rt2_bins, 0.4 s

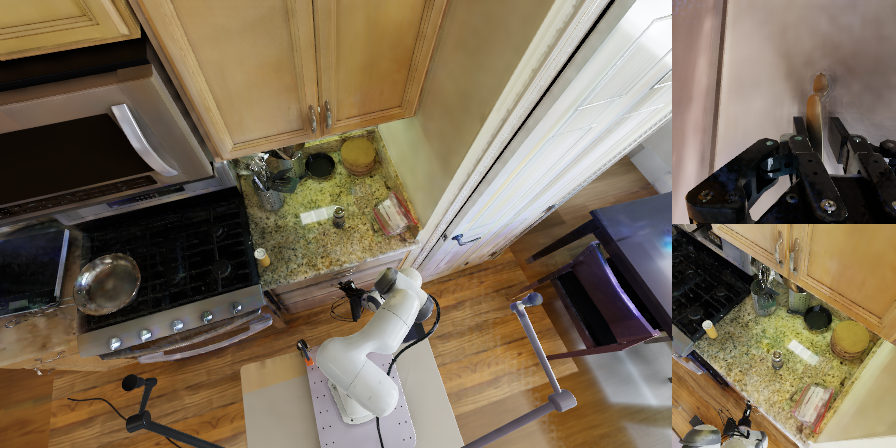R 433 -84 -289, 68 57 -45, 54 1 84, 25. Camera 4 59 1400, 42 -11 -90, -25 -97 0

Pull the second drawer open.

0 128 128 128 128 128 128 179
